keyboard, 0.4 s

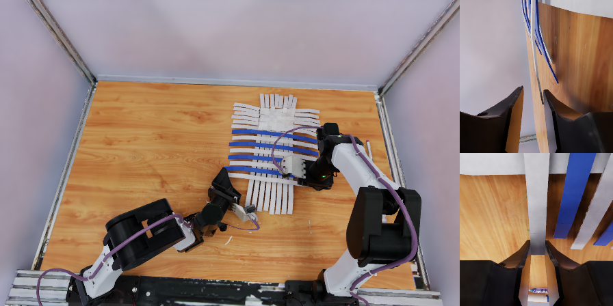R 282 830 259, -14 99 -6, 12 8 99, 14. L -18 816 294, 44 19 88, -7 98 -18, 24. Camera 855, 0 91 41, 100 0 0

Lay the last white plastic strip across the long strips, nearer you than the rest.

R> d1 w1 x14 L> a45 r29 s17 k11
